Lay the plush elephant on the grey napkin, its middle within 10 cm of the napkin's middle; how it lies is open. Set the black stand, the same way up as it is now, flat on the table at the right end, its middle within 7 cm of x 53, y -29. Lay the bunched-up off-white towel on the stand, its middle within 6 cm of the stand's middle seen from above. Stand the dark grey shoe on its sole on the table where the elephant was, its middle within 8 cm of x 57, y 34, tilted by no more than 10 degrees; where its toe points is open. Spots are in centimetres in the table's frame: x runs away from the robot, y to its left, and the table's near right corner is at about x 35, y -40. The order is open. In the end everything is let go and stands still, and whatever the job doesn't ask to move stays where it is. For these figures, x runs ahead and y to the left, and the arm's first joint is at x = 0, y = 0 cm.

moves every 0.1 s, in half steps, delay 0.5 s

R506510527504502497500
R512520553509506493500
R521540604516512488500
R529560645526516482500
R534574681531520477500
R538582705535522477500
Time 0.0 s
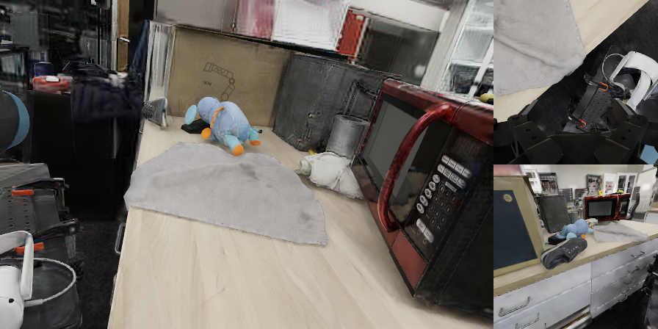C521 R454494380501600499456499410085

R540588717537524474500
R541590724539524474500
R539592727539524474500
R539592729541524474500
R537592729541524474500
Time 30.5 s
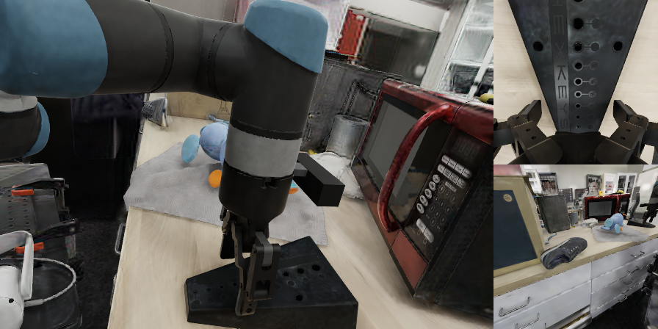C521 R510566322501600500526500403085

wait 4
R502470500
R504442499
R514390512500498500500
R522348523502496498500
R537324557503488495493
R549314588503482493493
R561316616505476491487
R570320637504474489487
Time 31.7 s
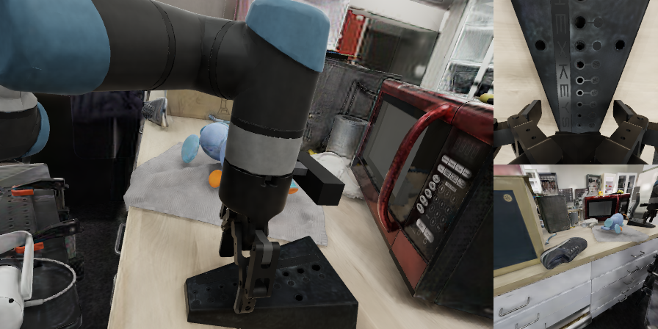C521 R510562323500600500526500403085

R579338656506470487484
R585354670506468487488
R594384684508468487484
R599412696508466487488
R605448705508468489485
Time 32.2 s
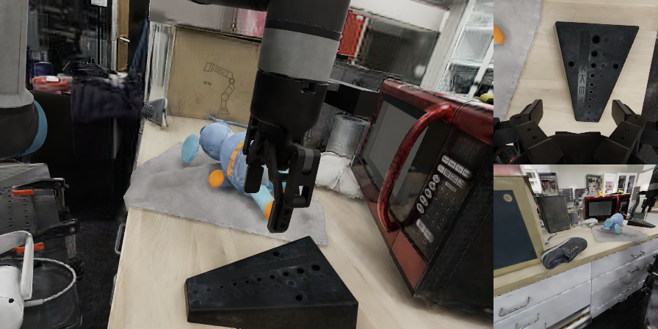C521 R517537334502600502534501406078

R607476709508468489488
R610502712506468489485
R610520712506468489489
R610530712506468489486
R610538712506470489489
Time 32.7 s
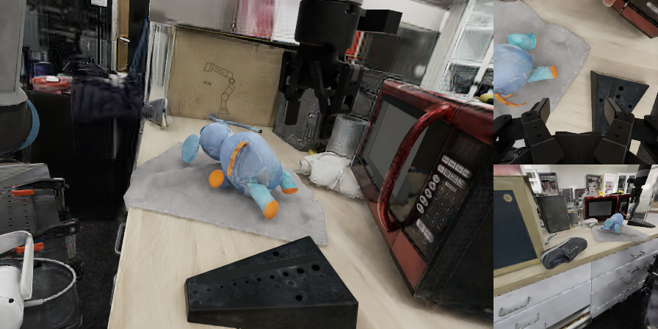C521 R530519361508599506549502413063

R609540710506470489486
R609542710506470489489
R603538693506472489487
R595536678507474491490
R575530641505480493492
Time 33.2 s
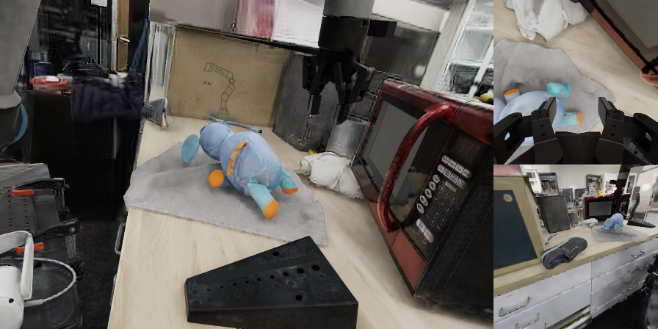C521 R547520392512599512563502422048

R559524611505484493495
R539516573503490495500
R522512543502494498500
R514506524
R508504511
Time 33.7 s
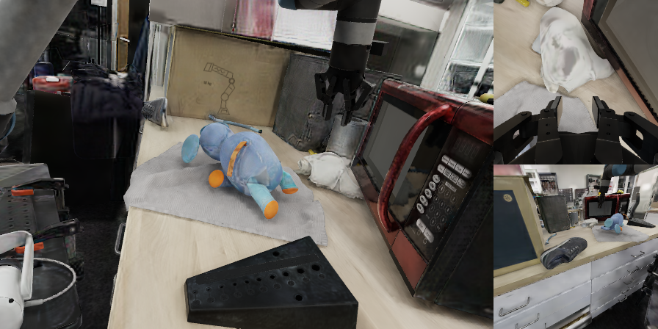C521 R562526421515598517573500432035

R505502505
R505502503
R504502501
hold
hold
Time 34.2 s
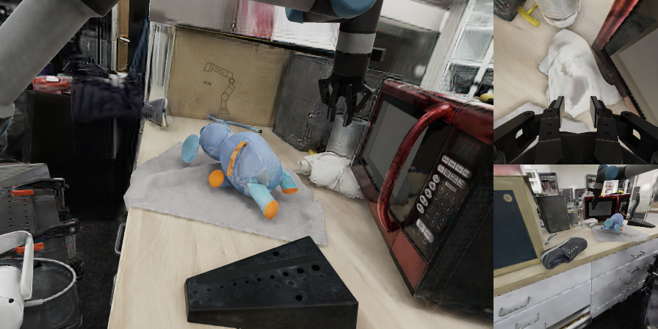C521 R566527430515597518576500435032

hold
hold
hold
R501524504
R501550508
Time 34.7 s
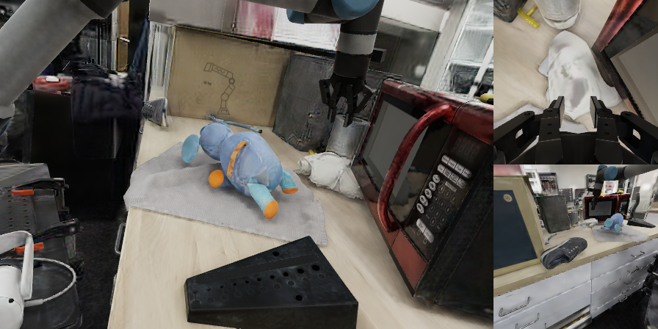C521 R567528430515597518576500435032

R504582516
R507608519500498500500
R509606519
R509598519
R508580515
R506566511
R503546508500500500468
R503530504500500500468
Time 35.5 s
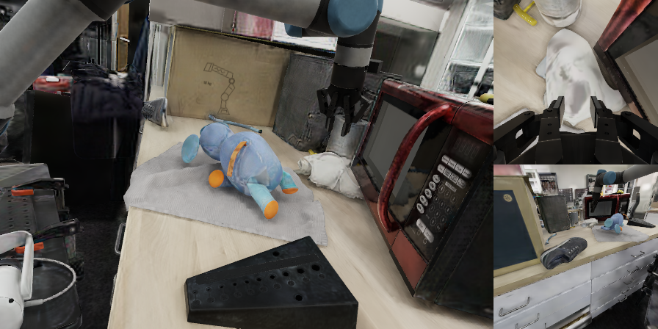C521 R568537432516597519577500436032

R500518502500500500468
R500512502
R498508502500500502475
R498508500500500502489
R498506500500500502490
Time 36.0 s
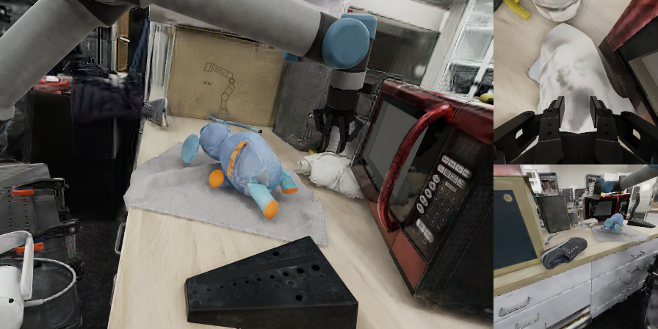C521 R569547434516597519577500436032

R498506500500500500490
R498504500500500500490
hold
hold
hold
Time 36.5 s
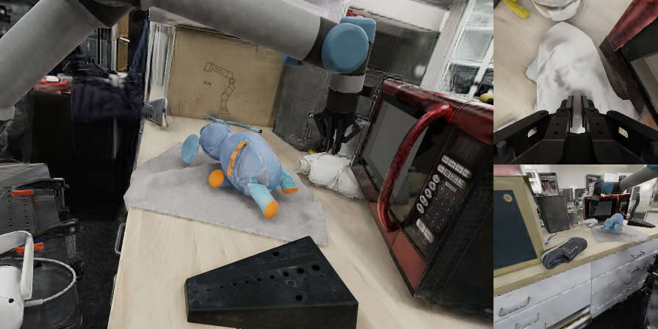C521 R569548434516597519577500436010

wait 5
R492476501500502502490
R486452504500504502490
R479410505500508502490
R475372508500512500490
R468332505500514498490
R460304502500516498490
R453302495500516498490
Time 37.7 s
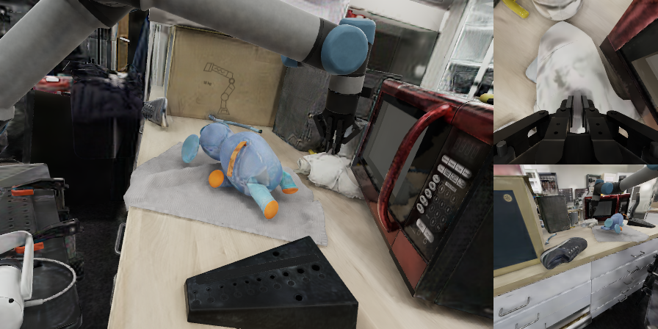C521 R569548434515597519577500436010

R448310489500516498490
R452344487500512498490
R460374488499510496490
R470412490499506496490
R481440493
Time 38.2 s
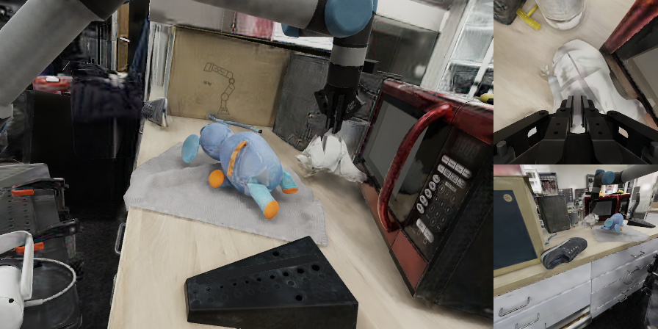C521 R565528435515597518573501431010

R489460496
R493470497
R496476499
R498480498
R498486498
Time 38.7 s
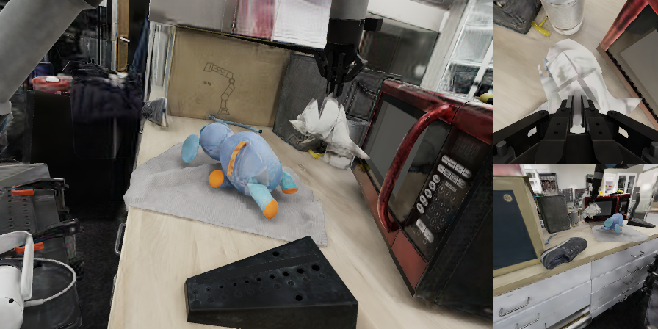C521 R559511434516597517569501428010

R500492500
hold
hold
R500504500
R500506500
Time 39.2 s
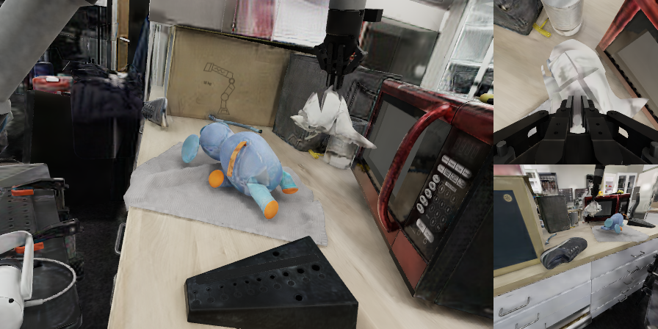C521 R558507433518597516569500427010

R500506500
R500506500
R500506500
R500506500
R500504500
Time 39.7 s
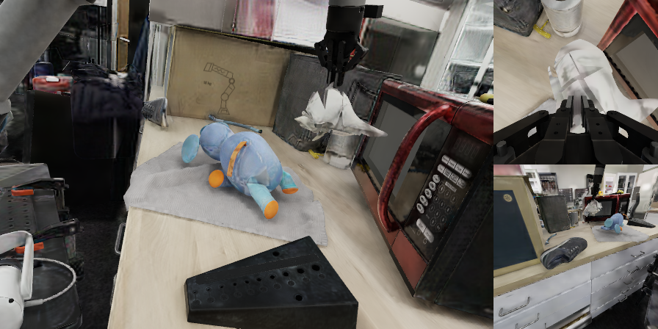C521 R558506433518597517569500427010

hold
hold
hold
hold
hold
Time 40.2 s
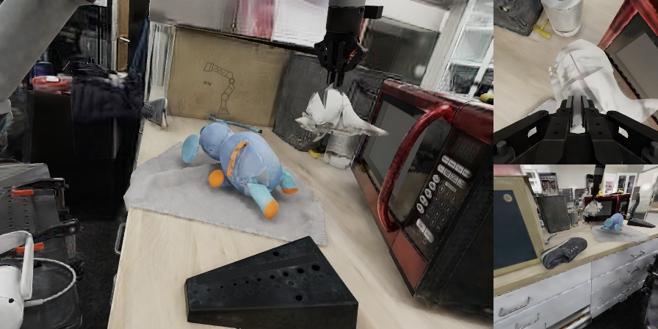C521 R558507433518597516569500427010

hold
hold
hold
hold
hold
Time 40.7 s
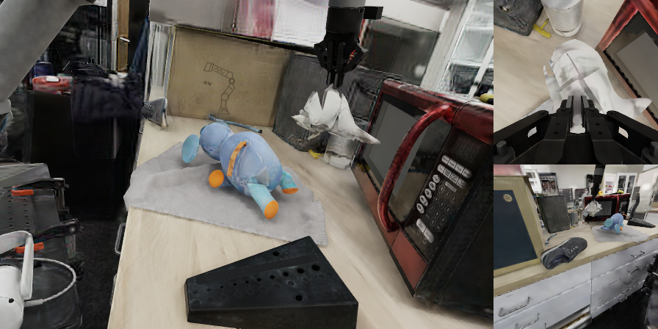C521 R558507433518597516569500427010

hold
hold
hold
hold
hold
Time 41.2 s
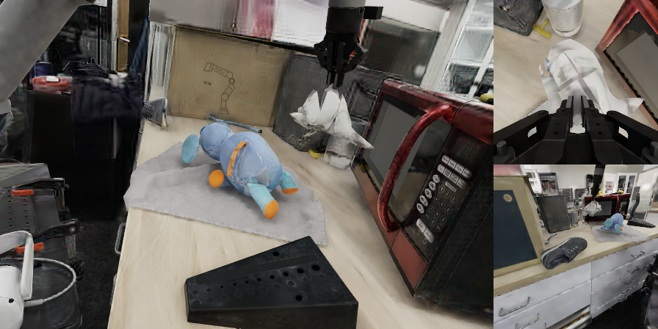C521 R558507433518597517569500427010

hold
hold
hold
hold
hold
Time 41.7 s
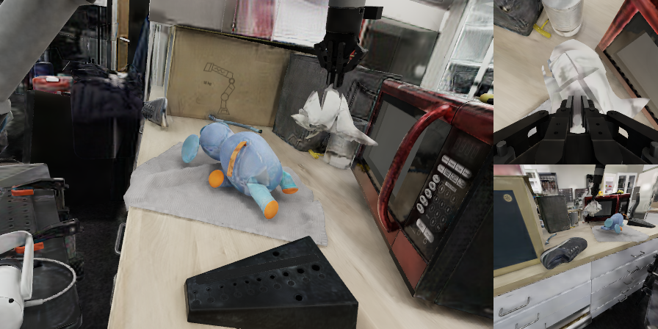C521 R558507433518597517569500427010

hold
hold
hold
hold
hold
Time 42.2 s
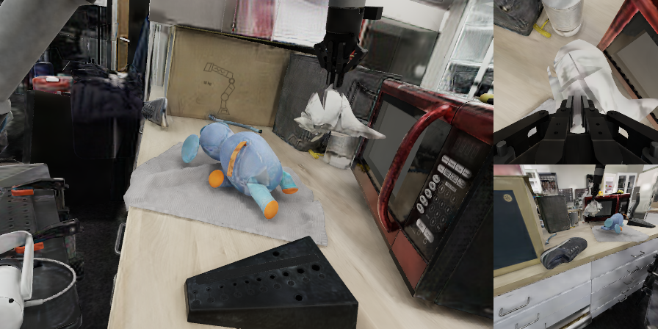C521 R558507433518597516569500427010

hold
hold
hold
hold
hold
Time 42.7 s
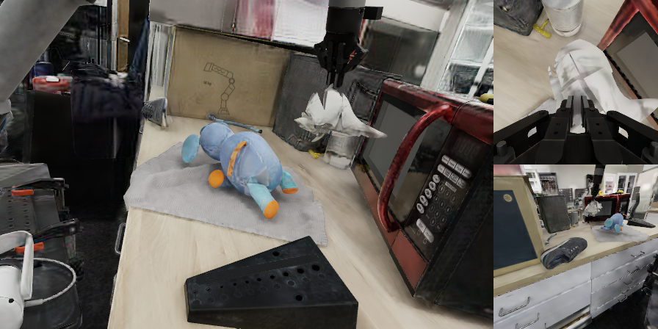C521 R558507433518597516569500427010

hold
hold
hold
hold
hold
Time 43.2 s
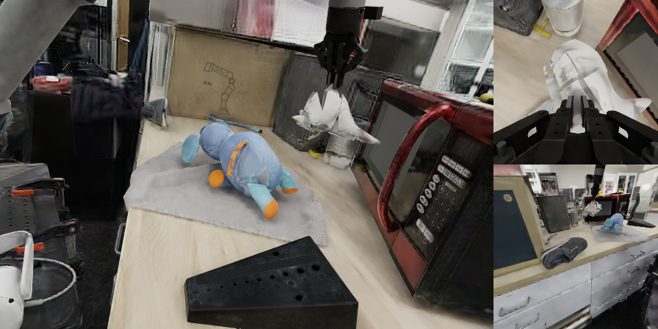C521 R558507433518597516569500427010

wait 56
R493488477500504500490
R483476452500508500490
R468458404500518500490
R456442363500524500490
R448442324500530500490
R444446298500534500490
R444462280500536500490
R445474272500536500490
R446484267500536500490
R448490265500536500490
R448502265500538500490
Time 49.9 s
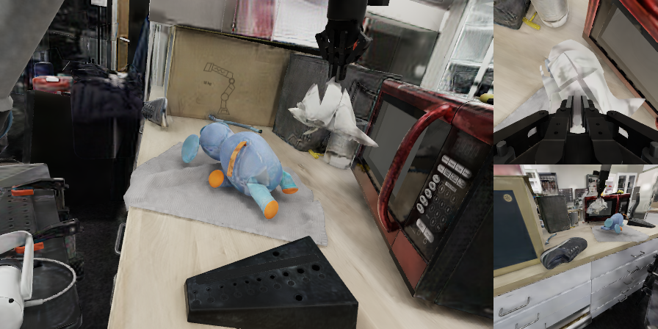C521 R553501415519597515560500420010

R448512265500538498490
R446534269500538498490
R447552273500538498490
R449570285500536500490
R451582299500534500490
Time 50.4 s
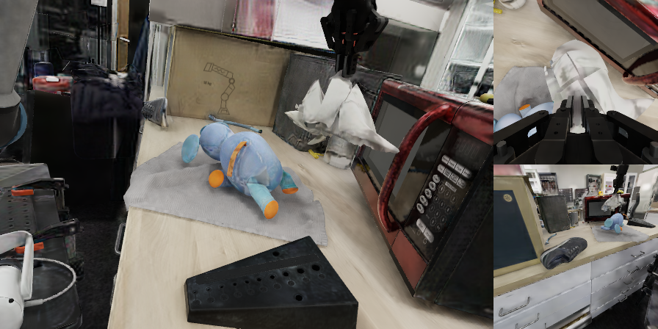C521 R545498381521597511544500410010

R458590334500528500490
R464596366500522500490
R462596408500516498490
R459596439500510498490
R444586460
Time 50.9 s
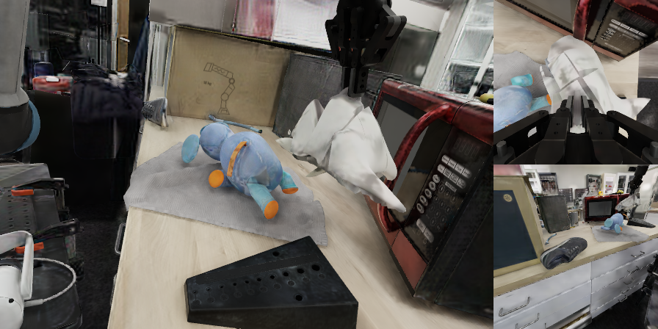C521 R538505347523597506526500403010

R431578470
R426574474
R426572478
R439570483
R450566487
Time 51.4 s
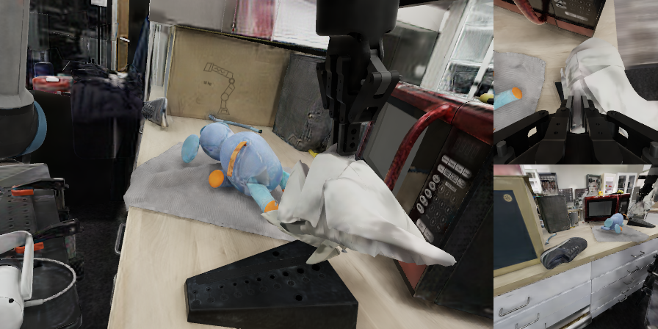C521 R533520330524597504517500401010

R462560491
R471556494
R481540495
R488526498
R492512497
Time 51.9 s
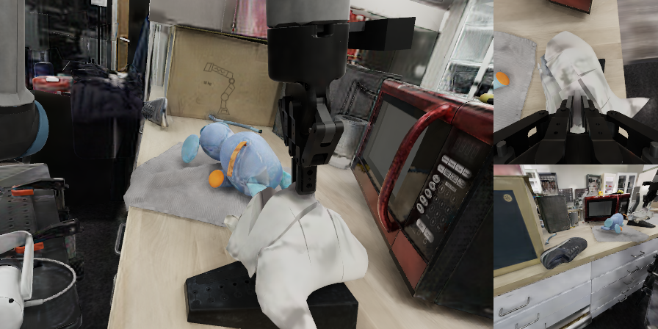C521 R523532327524597504516500401010

R496504499
hold
hold
hold
R498500500500500500528
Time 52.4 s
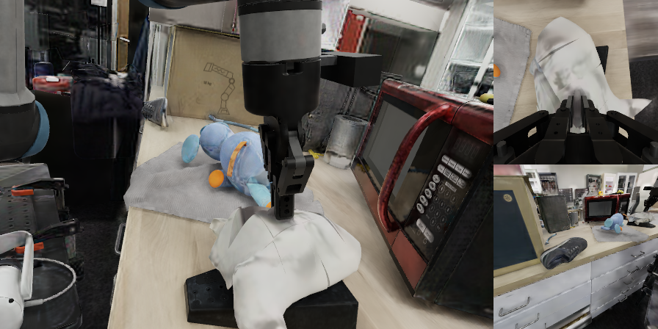C521 R520538326524597504516500401010

R498500500500500500528
R500500500500500500528
R500500500500500500528
R500500500500500500526
R500500500500500500511
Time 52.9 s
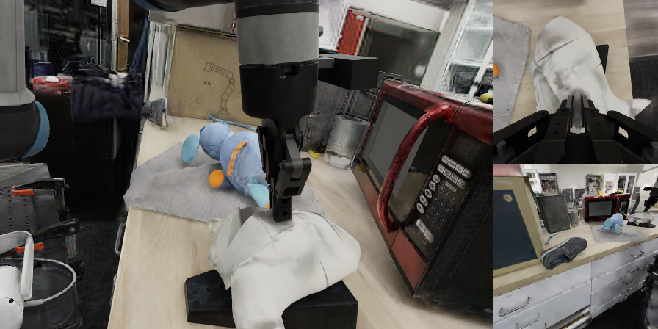C521 R519538326524597504516500401010

hold
hold
hold
hold
hold
